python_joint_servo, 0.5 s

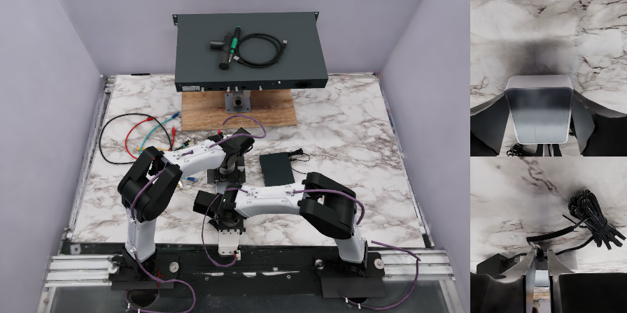R joints 72 116 76 -46 9 -110, 172 48 17, 15 1 -99, -3 100 1, 13. L joints -43 111 73 -40 -10 -44, 276 59 21, 27 1 -96, 3 -100 0, 70. Camera -156 40 965, 49 -1 -87, -2 -100 0
right.servo_j([1.258, 2.021, 1.322, -0.804, 0.155, -1.924])
right.gripper.move(0.013)
left.servo_j([-0.754, 1.936, 1.275, -0.704, -0.176, -0.772])
left.gripper.move(0.070)

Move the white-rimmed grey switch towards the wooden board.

right.servo_j([1.249, 2.048, 1.317, -0.788, 0.156, -1.939])
left.servo_j([-0.756, 1.942, 1.273, -0.722, -0.165, -0.775])
left.gripper.move(0.059)
